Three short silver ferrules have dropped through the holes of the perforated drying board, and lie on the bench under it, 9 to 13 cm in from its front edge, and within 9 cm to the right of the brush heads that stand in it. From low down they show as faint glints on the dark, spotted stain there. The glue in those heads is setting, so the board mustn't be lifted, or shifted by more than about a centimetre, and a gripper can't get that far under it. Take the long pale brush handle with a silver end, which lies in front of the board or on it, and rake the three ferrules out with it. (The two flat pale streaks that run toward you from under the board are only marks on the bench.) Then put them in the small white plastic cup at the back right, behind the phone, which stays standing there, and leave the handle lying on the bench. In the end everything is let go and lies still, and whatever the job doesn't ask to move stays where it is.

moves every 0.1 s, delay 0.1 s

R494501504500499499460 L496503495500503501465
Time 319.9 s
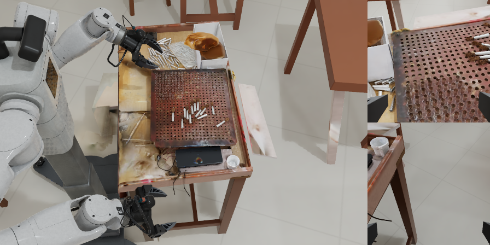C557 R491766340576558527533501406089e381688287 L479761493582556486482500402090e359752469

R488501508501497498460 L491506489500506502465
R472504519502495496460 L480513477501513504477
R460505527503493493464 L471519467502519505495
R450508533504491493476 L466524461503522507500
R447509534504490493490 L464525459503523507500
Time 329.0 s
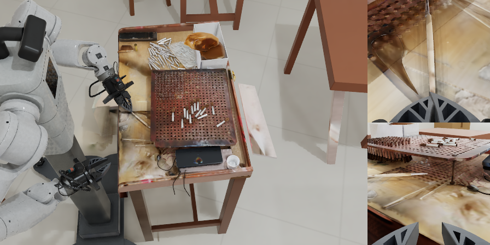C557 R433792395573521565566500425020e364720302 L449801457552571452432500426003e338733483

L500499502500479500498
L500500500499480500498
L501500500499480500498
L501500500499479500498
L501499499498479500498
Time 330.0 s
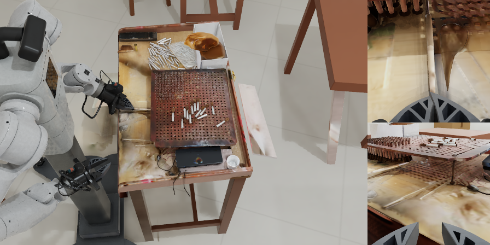C557 R433792395573521565566500425020e364720302 L450801461569572499498501400003e331728444

L501499499499496499498
L501499498e499499503
Le498500506
hold
hold
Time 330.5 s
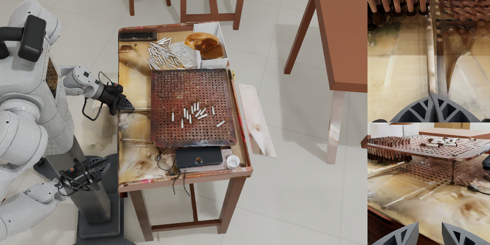C557 R433792395573521565566500425020e364720302 L450801461570572503504500400003e331727441

hold
L502500498
L504501499
L505500499
L506499500e502506509
L506499500e502507511
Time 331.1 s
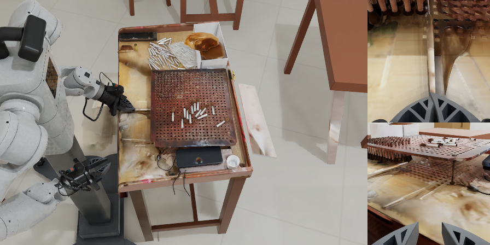C557 R433792395573521565566500425020e364720302 L451802461569572502504499400003e332728442

L507499499
L506499499
L507499500
L507500501
L507499501
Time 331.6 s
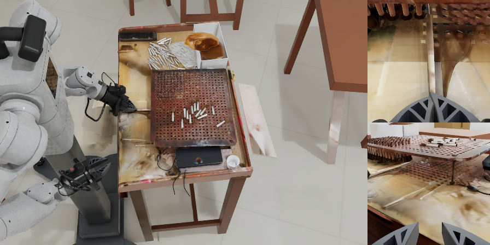C557 R433792395573521565566500425020e364720302 L453802460569572502504499400003e333730444

L506499501
L506499501
L506499500
L507499500e504507507
L506499500e503506507
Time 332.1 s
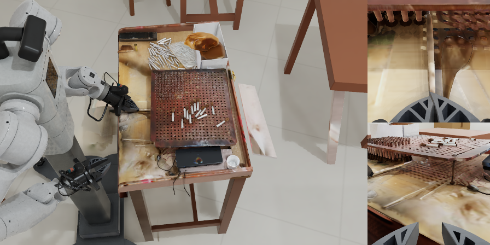C557 R433792395573521565566500425020e364720302 L455802461569572502504499400003e334732444

L506498500
L507498500
L508499500
L506499501
L506499501
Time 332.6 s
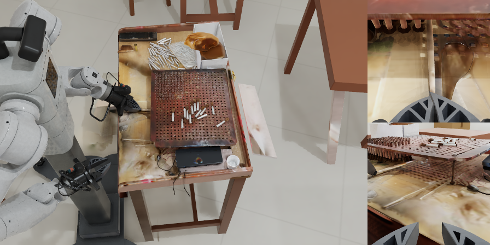C557 R433792395573521565566500425020e364720302 L458802460569572502504499400003e336734446

L506499501
L507498500
L506499501
L506499501
L506499501
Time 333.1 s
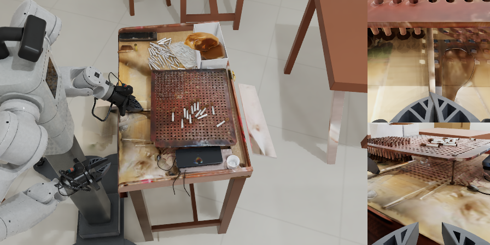C557 R433792395573521565566500425020e364720302 L460802460569572502504499400003e337736446

L506498501
L504499501
L502499501
hold
L502499500
L502499500
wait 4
L500500499499499501499
L499500499498497501499
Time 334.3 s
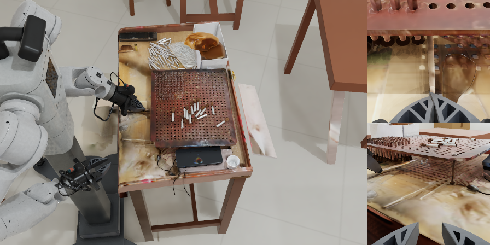C557 R433792395573521565566500425020e364720302 L461802461569572502504499400003e339737446

L499499497496494500499
L498499495493492499499
L500500496492492499499
L502501498492492500499e503500493
L506501501496495500499e505505502
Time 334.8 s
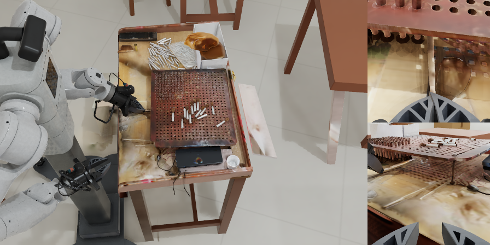C557 R433792395573521565566500425020e364720302 L462802459570572503514490401003e340737440

L509500501
L508500501
L506500501
L503501501
Le500502506
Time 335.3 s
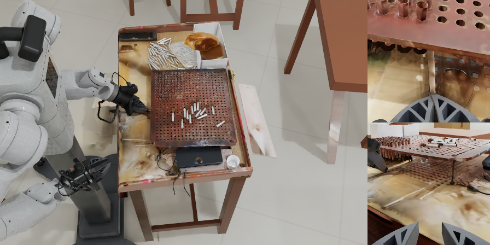C557 R433792395573521565566500425020e364720302 L465801459570571503516488402003e342739441

Le499501506
hold
hold
hold
hold
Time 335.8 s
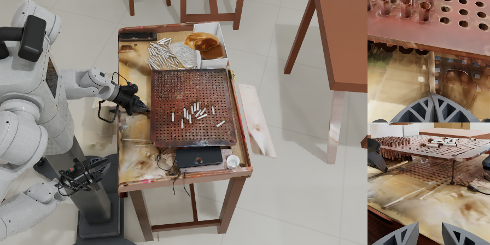C557 R433792395573521565566500425020e364720302 L465802460570571504517489402003e342740443

hold
L502500500
L504500501
L510499502
L515499504
L517499505501501500499
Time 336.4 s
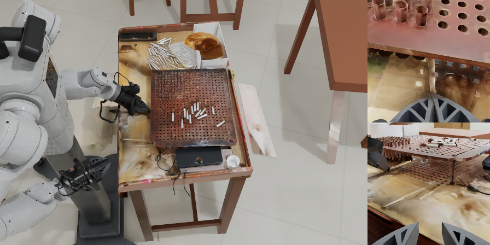C557 R433792395573521565566500425020e364720302 L467802460569572503517488402003e344741443

L517499505503503500499
L511499503505507501499e508511522
L506499502507509501499e502507527
L502499501509510500499
L501500500509511500499
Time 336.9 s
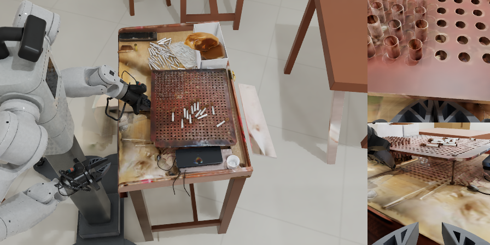C557 R433792395573521565566500425020e364720302 L473802461569573502507495400003e349746451

L500500499509512501499
L501500500509513500499
L501499500509513499499
L500499501509513499499
L499499499509514499499
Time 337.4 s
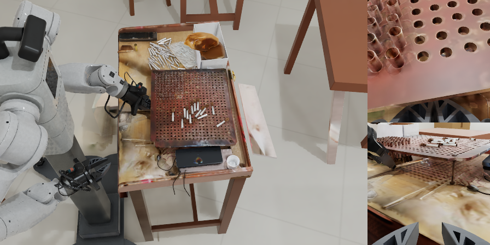C557 R433792395573521565566500425020e364720302 L473802461568573498486511401003e348747465

L500499499509514499499
L500499499508514498499e501496524
L500499499507514498498e501495522
L498500499507514498498
L498500500507514498498
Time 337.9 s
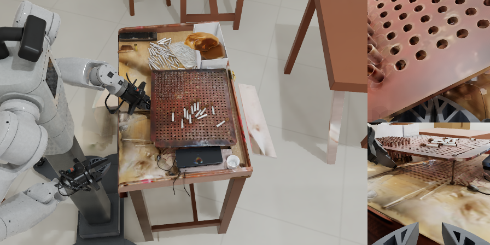C557 R433792395573521565566500425020e364720302 L473801460569571491464524410003e349744478

L498501498506514498498
L498502498506515498498
L498502498505515498498
L498501498505515498498
L498500498504515499499
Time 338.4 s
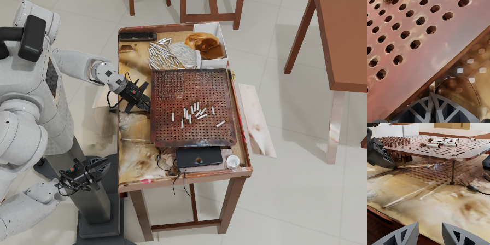C557 R433792395573521565566500425020e364720302 L472802458569570480444533425003e351740490

L498500498503515499498
L499499499502515499499
L498500499502516499498
L499499500502516499499
L498500500501515500499
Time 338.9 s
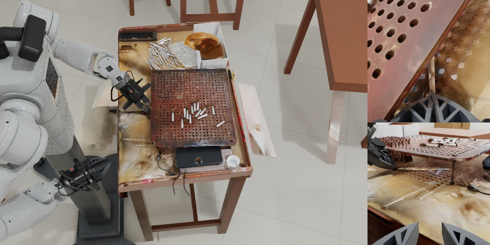C557 R433792395573521565566500425020e364720302 L471802456562570464426537444003e356736501

L498499501501515500499
L497500501501515500499
L496500502501515500499
L495500502501515500499
L491500500501515501499
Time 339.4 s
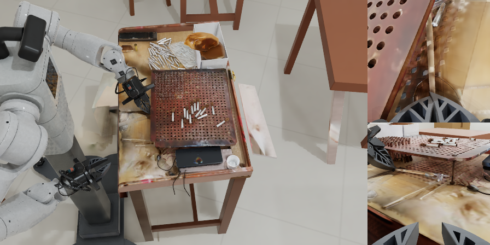C557 R433792395573521565566500425020e364720302 L468802455550570449413537466003e362732509

L488500499501515501499
L484500496500513502498
L483500494500511504498
L482500492500508505498
L483499492500505504498
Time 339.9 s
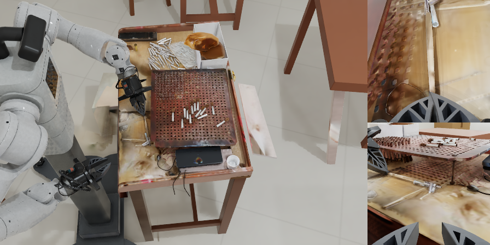C557 R433792395573521565566500425020e364720302 L461802453534572439406533487003e366728514

L481500490500504504499
L479501490500503505499
L480500491500502504499
L481500492500502504498e492498498
L486501495500501503499e494500498
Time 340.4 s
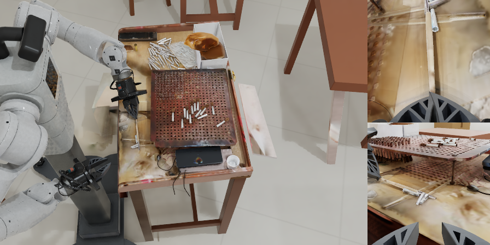C557 R433792395573521565566500425020e364720302 L453801449526574438404526492003e365726516

L492500497
L496500498
hold
hold
hold
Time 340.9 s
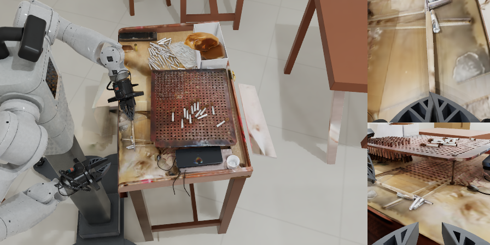C557 R433792395573521565566500425020e364720302 L450802447524574438403524492003e364726515

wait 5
L502498503499499501499
L505495506498498500499
L505495523498497503499
L503496538498497507499
R503499503499497501500 L500499551500498510499
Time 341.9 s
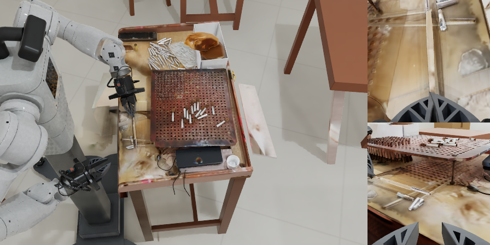C557 R433792395573521565566500425020e364720302 L451800450524573436403523489003e363725516

R505499506498495502500 L497500554500499512499
R513497513495490504500 L496501555499499512499
R517496519493486507500 L498500555499499510499
R522492522492483506500 L501503541500499506499
R522492523490482506500 L503506526
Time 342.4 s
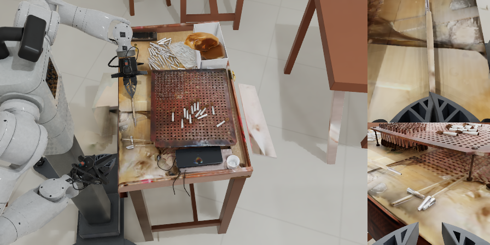C557 R437793401559534573578501437020e372720299 L448800478510575435401501487003e369719521

R522493522489482505500 L501505511
R521493521490483504500 L501503506
R518495518489483504500 L501501502499500500521
R516496518489483504500 L501501501499500500521
R514497517489483503500 L500500499499500500515
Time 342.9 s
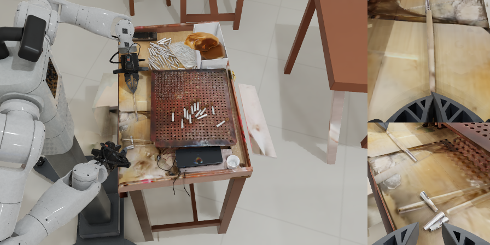C557 R445793410529556578594501465020e387727298 L448802483509575435401500486013e371719522

R512499515489483502500 L500499499
R510502512488483501500 L500495501
R508504511488483501500 L500491503e501490505
R507504510488484500500 L499481508e500481509
R507504509488485499500 L498474512
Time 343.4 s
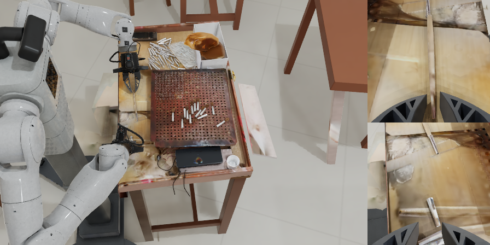C557 R449794416505571570600501492020e404737305 L448801483509574434401500486021e371718522

R505503508492489500500 L497465516
R504502506495492500500 L495459518
R501502502497496500500 L496458519
L496461517e491484502
L498472512e495485503
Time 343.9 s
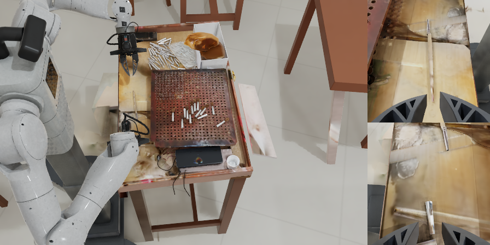C557 R451795419494580560599500510020e418740312 L448780492510574434401500486022e367708525

L497483508
L497493503
L499497501
L499499499
Le501496502
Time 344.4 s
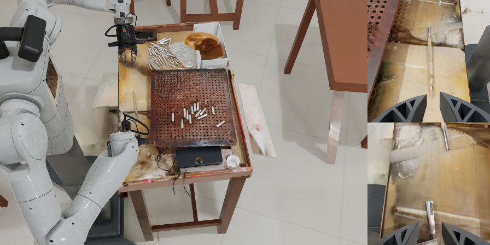C557 R451795419494580560599500510020e418740312 L447774494509575434401500486022e365705526

hold
hold
hold
hold
R500502502
R500505505
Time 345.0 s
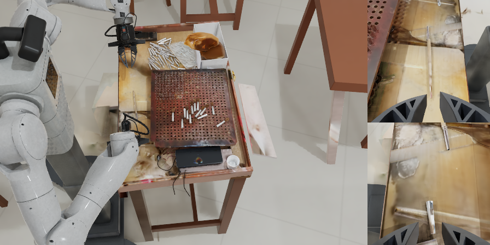C557 R451795419494580560599500510020e418740312 L447774494509575434401500486022e365704526

R500510510500499500500
R500513513501498500500
R500511512
R501508508
R501506505
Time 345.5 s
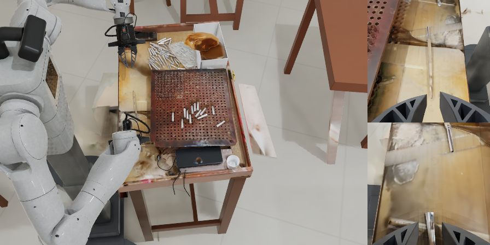C557 R450800423492580560599501512020e419743316 L447774494509575434401500486022e365704526

R500506502
R500506500
R499506500
R499504501
hold
